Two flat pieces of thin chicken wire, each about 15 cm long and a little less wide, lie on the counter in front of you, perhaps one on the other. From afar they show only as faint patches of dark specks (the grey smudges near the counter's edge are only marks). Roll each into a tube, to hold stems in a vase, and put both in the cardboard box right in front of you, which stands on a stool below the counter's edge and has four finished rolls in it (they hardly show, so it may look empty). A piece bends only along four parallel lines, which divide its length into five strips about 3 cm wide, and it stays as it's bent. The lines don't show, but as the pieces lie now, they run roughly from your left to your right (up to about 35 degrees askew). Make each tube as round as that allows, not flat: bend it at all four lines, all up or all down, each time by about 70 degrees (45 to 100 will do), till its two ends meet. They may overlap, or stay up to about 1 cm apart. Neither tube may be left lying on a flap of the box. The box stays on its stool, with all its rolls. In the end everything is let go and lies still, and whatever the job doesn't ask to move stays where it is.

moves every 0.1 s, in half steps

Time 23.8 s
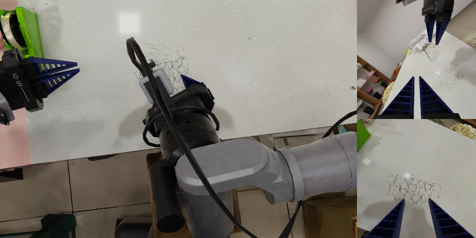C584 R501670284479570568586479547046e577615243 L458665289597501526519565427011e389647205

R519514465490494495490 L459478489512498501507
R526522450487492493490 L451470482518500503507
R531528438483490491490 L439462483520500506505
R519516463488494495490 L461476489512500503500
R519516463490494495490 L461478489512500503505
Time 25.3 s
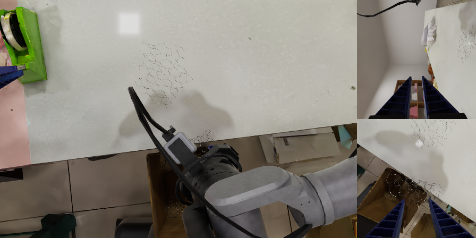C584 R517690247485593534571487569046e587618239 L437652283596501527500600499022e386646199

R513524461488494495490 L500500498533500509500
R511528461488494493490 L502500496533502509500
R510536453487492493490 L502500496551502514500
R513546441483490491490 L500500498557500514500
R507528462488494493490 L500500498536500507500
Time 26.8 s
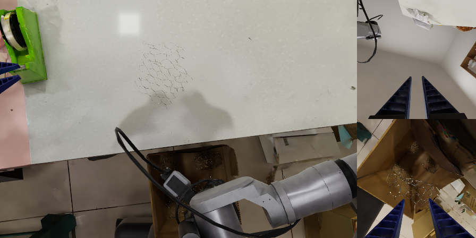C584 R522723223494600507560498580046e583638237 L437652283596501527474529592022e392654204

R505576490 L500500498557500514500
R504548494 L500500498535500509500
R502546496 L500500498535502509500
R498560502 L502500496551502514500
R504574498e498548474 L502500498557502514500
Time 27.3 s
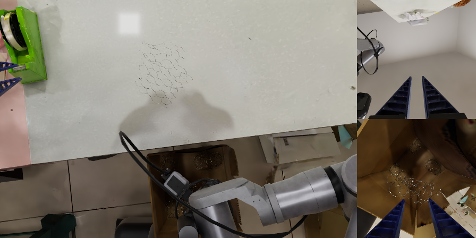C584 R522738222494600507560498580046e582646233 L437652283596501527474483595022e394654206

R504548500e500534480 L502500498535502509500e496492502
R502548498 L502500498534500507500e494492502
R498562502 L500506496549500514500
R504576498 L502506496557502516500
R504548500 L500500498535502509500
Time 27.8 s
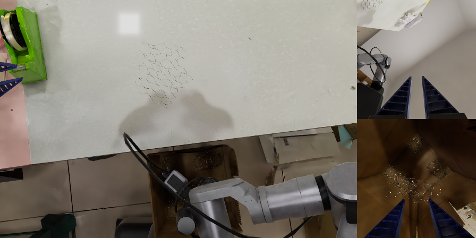C584 R522752222494600507560498580046e581654229 L437652283596500527478446581022e394653208

R504548502 L500498498533500509500
R500562504 L502502498549500514500
R504574498e486542469 L502500496559502515500
R504548500e494530475 L502500496535502509500e494490502
R502548500 L500500498533500509500e490490497
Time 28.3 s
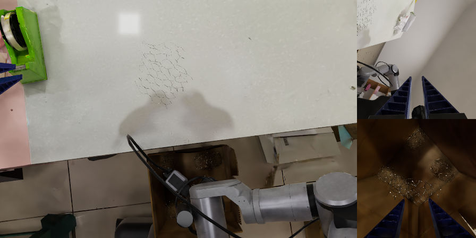C584 R522766221495600507560498580046e578662224 L437651284596499527485416551022e395653209

R498560506 L502508496549502516500
R504568500 L504504496553502514500
R506548500 L502500498535502509500
R506540502 L500500496527500508500
R502538504 L502500498529500508500
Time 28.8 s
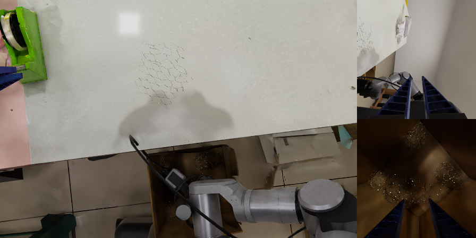C584 R522779222494600507560498580046e574667220 L437651283596501527496402518022e394652209

R502536502e488522477 L502502496528502506500e492492495
R502528502e492520477 L502502496522502506500e490490497
R502524500 L500506498516500505500
R502518504 L502504496514502503500
R500514504 L502502496510502503500
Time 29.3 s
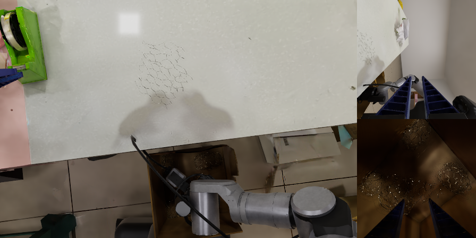C584 R522785222495600507560498580046e571671216 L437651283596500527500400500022e393651209

R500512502 L502502498510500503500
R500512500 L502502498510500503500
R502514500 L502502496510502503500e490490495
R502514502 L502502496510502503500e490488495
R502508502 L500508496541500513500
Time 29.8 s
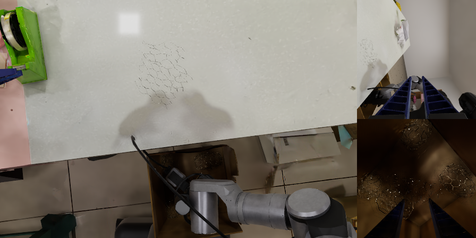C584 R522788222495600507560498580046e570672215 L437651283596500527504401486022e392650208

L500506496577502522500
R500500500500498500514 L502500496551502514500
R500500500500498500510 L502498496512502501500
R500500500500500500508 L502502496
L502502496
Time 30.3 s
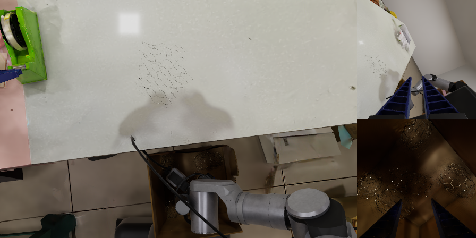C584 R523789222495600507560498580055e569672215 L437651283596500527512409459022e393651208

L502502496
L502502498
hold
hold
hold
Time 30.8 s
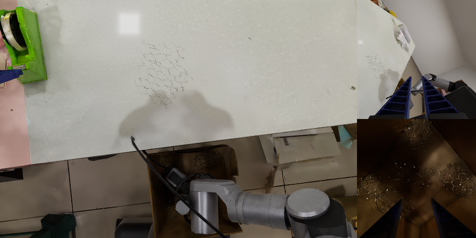C584 R523789222495600507560498580055e570671216 L437652283596500526511409459022e393651208

hold
R500478500
R500458500
R498428504
R496406502
R494392502
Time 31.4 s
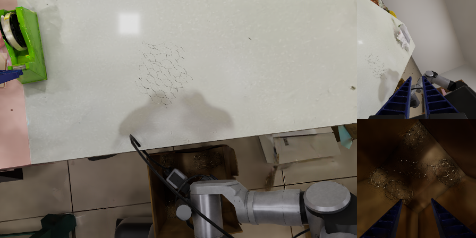C584 R523773222495600507560497580055e577666220 L437652283596500526511409459022e393651208

R492390501e539468515
R494388504e535470511
R492388499
R494388500
R494388504
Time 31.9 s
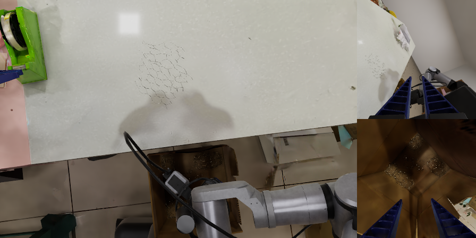C584 R523748221495600506560498580055e584658224 L437652283596500526511409459022e393651208

R496388506
R495388508e506466523
R490390521502512500500e496464528
R485394533500526500500
R475406560500528502500
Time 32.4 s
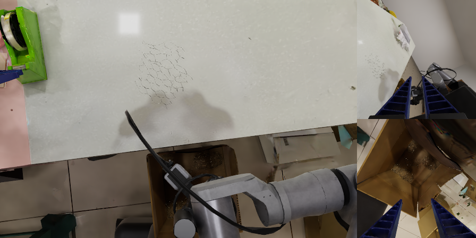C584 R521718225497600505569499572055e583647232 L437652283596500526511409459022e393651208

R470418574500528502500
R469428588500532500506e470428546
R467436592500530500506e466422546
R473450590502526498505
R474464572500524498500
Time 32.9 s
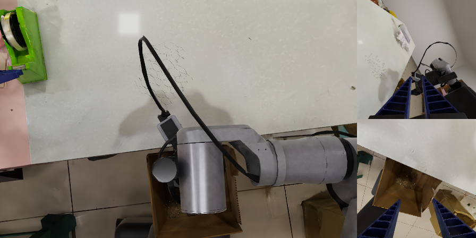C584 R514703245498600504585500553061e576633241 L437652283596500526511409459022e393651208

R475468564498522498500
R475476568498520500500e466454519
R473482570498520500500e464452519
R476486572500522498500
R471494568498522500500
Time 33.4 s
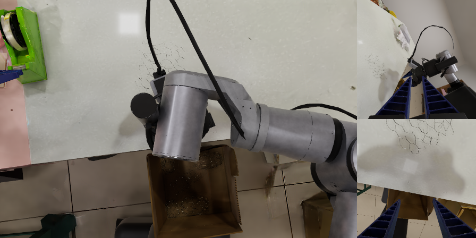C584 R507698262499600502593500536062e566626245 L437652283596500526511409459022e393651208

R471502568498520500500
R471502562498520500500
R483500541500514498500e463482505
R487504533500510498506e470482504
R487508535500508498506
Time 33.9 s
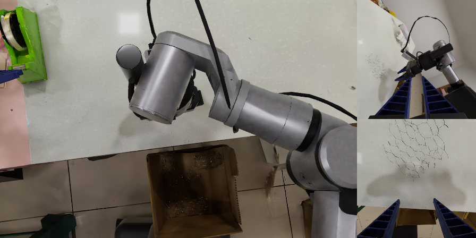C584 R501699273500600501597500524066e556624247 L437652283596500526511409459022e393651208

R488508531500510500500
R490504525500508500500
R492504521500506500500
R493504517500506500500
R495502516
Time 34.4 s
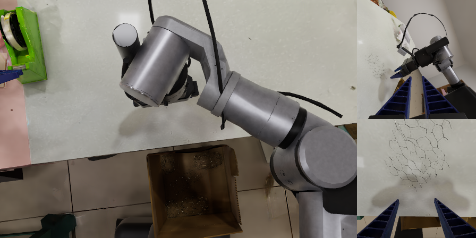C584 R498700279500600500598500518067e550624246 L437652283596500526511409459022e393651208

R493502515500504500500
R493502515
R495502514500504500500
R497500508
Re494488502
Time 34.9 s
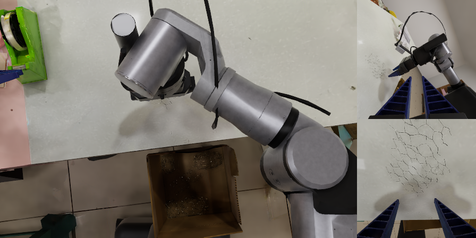C584 R497701281499600500599501516067e546624246 L437652283596500526511409459022e393651208

Re496488502
R504500506
R504500504
hold
hold
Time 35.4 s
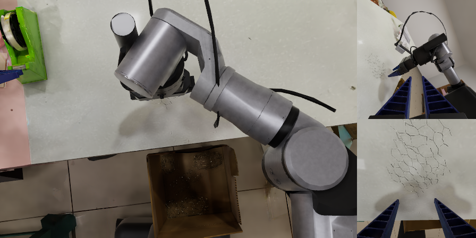C584 R497701281500600500599500515067e546623246 L437652283596500526511409459022e393651208

hold
R500518498
R500532498
R502536496
R502530496
R502522498
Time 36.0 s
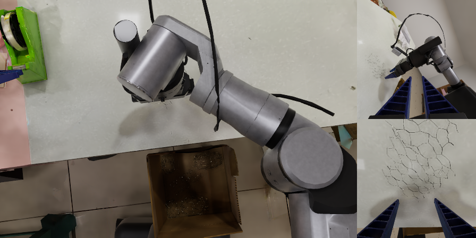C584 R497706281499600501599500516067e546625246 L437652283596500526511409459022e393651208

R500518498
R500516500
R502518500
R502518500
R502516500
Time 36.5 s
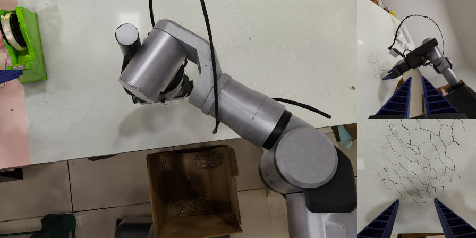C584 R497710281499600500599500516067e546627246 L437652283596500526511409459022e393651208

R500512500
R500508500
R500504498
hold
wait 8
R502502500500500500460
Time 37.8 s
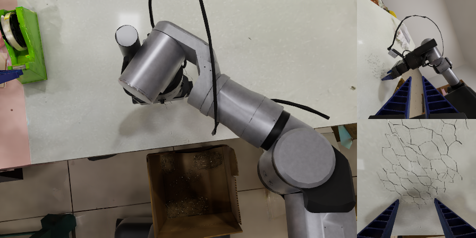C584 R497711281499600501599500516067e545628245 L437652283596500526511409459022e393651208

R502502500500500500460
R498502498500500500460
R498502498498500500460
R498502498498498500460
R498478498502498500490
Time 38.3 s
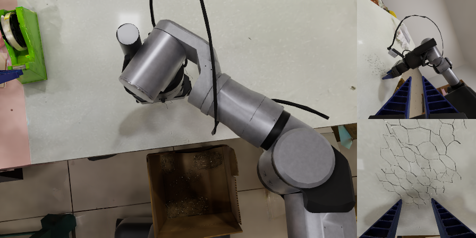C584 R497711281500600500599500516056e545628245 L437652283596500526511409459022e393651208

R498454500504496500490
R502432504514486501490 L516506503
R501422508524480502490 L532514506
R502446504518484501490 L526514504
R504452504518484503490 L537518509
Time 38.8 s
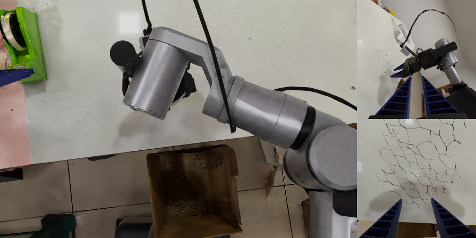C584 R498699282499599511597498525056e554621247 L441653284597499526511409459022e394653208

R513446509522482504490 L555524514e510516497
R513446509520482502490 L553524510e508514497
R512450507518484501490 L551524510
R517450509520484504490 L559526515
R519448514520484504490e547486492 L563526513
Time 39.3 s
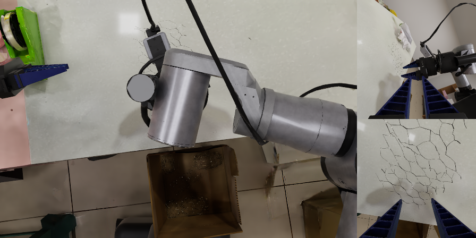C584 R503687284494596527593495537056e566614246 L454660288596500527511409460022e398657209

R519448512520482502490e545488491 L561524513
R519450508520482502490 L561526515
R521454510518484501490 L557524512
R510470505512490501490 L535512509
R502486504506496502490 L530510506
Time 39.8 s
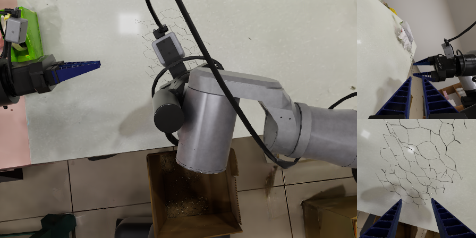C584 R509677286489591540587489548056e576611244 L468666291596500526511409460022e404662211

R496494500 L529512508
R500494502 L530512506
R498494502 L522508506
R498494502 L518508505
R498496502 L516508505
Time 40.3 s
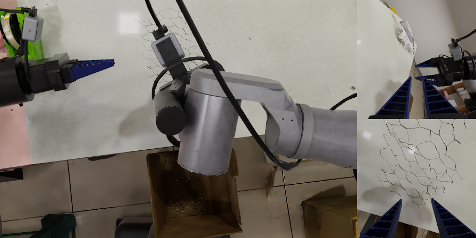C584 R508677286488591541587490548056e576611244 L474668293597500526511409459022e407663212

L512506505
L510506503
L510506503
L512506503
L510504505
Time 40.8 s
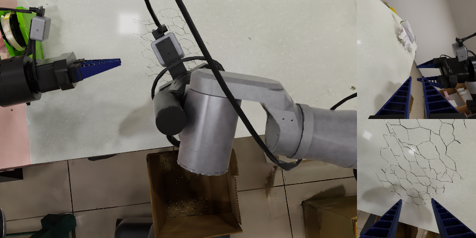C584 R508677286488590541587490548056e576611244 L477669293597500526511409459022e409664213

L504502502
hold
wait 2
L527502508
L557502514500496500500
L573496514500498500495
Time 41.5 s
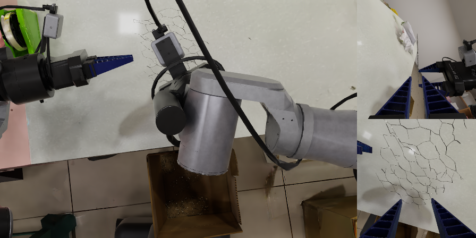C584 R508677286488590541587490548056e576611244 L483670296596500528512409460022e411665214

L569496513500500500495
L551496512502500500494
L535496509
L516498505500500500484
L508498501500502498485
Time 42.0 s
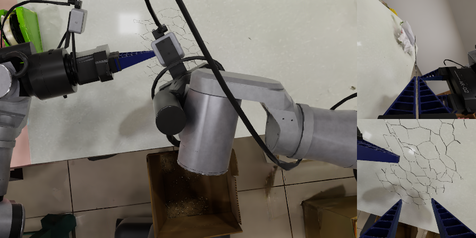C584 R508677286488590541587490548056e576611244 L494669298596500528512410459005e416666216

L500502500500500500495
hold
hold
hold
R500498500 L498500500494500498499
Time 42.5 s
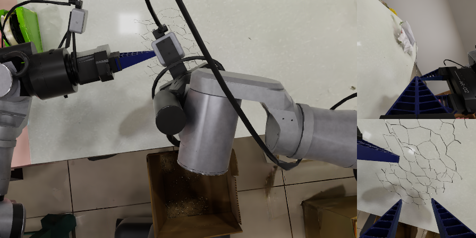C584 R508677286488590541587490548056e576611243 L494670298596500528511409460002e417666217

L498500500488500497499
R500494498506500500490 L500500500477500492499
R500492496508500501490 L500500500467500489499
R502490496510500503490 L502500500455502486499
R502486498512500503490 L502498500447502484499
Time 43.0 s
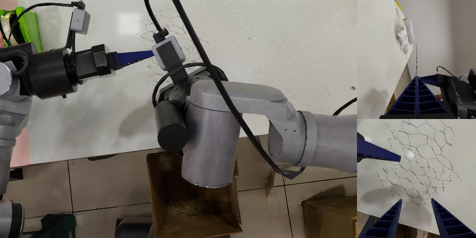C584 R508674286487588546587488547056e578610243 L494670298596499528503401489002e416665217

R500486498514500503490 L502498498443500484499
R500488500514500503490 L500500498443500484499
R500488500512498505490 L502500496443502484499
R500488502512498505490 L502500498441502483499
R500488504514500503490 L502500498443502484499e504504498
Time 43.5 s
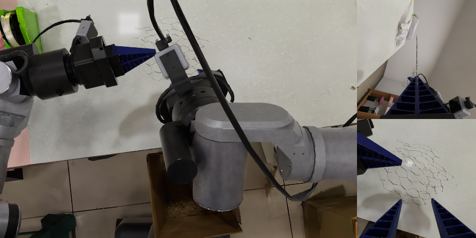C584 R508671286484582555587486547056e581609242 L494670299596500528489408537002e415664217

R500488504514500503490 L502500498443502484499e506506496
R502490504512500503490 L504498496443500482499
R500490506512500503490 L502498496443500482499
R498492506512500503490 L502500496443502482499
R499492508514500503490 L502498496443502484499
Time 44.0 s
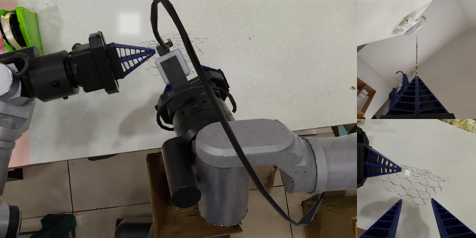C584 R507668288481574565588483545056e582609241 L493670299596500529476442578002e415665217

R499494508514500505490 L504498496441502483499
R499496508512500503490 L504498496445502484499
L502500496469502490499
R500500504506500502490 L502498496469500490499
R499500508510500503490 L502496496453500484499
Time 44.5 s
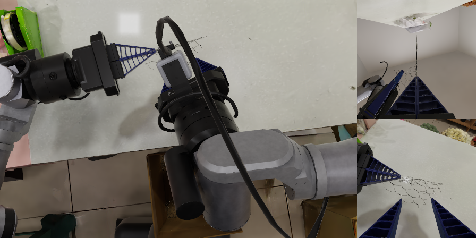C584 R506665291479566572588481543056e583611241 L494670299596500529471489595002e413664216

R500504504 L502496496469502490499
R502504502504500500490 L502496496475502492499
R502502504506500502490 L502496498469502490499
R502504502e502518500 L504496498477502492499
R502506502502502500490e500516500 L502498498484500495499
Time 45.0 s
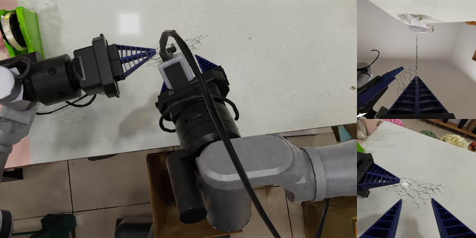C584 R506665292478562575589481542056e584613240 L494670299596500528472514595002e412664216

L502496498492500497514
R502504498 L502496498498500500513
R502504498 L502496498500500500510
R502504498
hold
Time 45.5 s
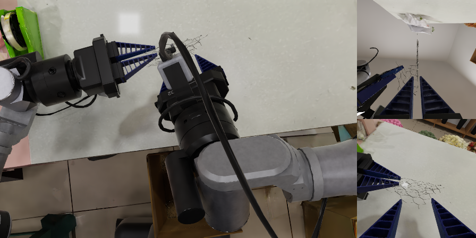C584 R506665292478561576589480541056e584613241 L494670298596500528472517595014e411664215

hold
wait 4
R494482502 L500500500502500500500
R488464501 L500500500506500500500
R488466505
R492472503 L500500500502500500500
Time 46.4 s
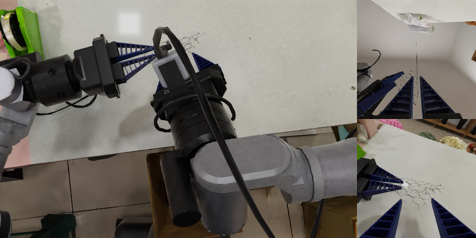C584 R505661292478561576589481541056e582611241 L494670298596500528472515595014e411664215

R492474501 L500500500504500502500
R492472505
R496486504 L500498502502500500486
R500494504 L500498500502500500486
R500496502
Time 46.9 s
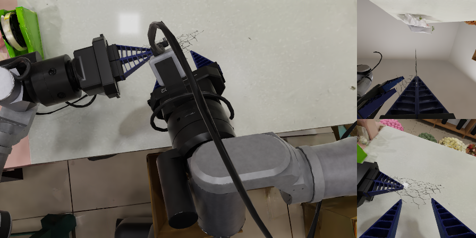C584 R504658292478562576589480541056e581609242 L494670298596500528472513595002e411664215

R500496502
R500496502
R500496502
R500498504 L500500500490500497499
R500498504 L500500500482500495499
R498502504 L500502500465500489499
R498502506 L500502500449500486499
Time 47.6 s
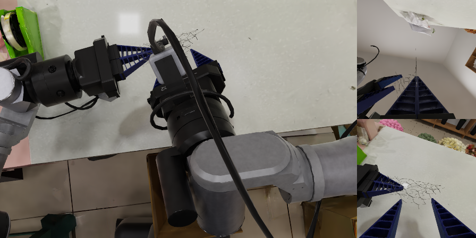C584 R504658293479561576589480541056e581609242 L494669298596499528473527592002e410663215

R497504508 L498502500441500483499
R497506508 L498502500441500483499
R498508506 L500504500441500483499
R498510506 L500504500441500483499
R498510506 L500502500441500483499
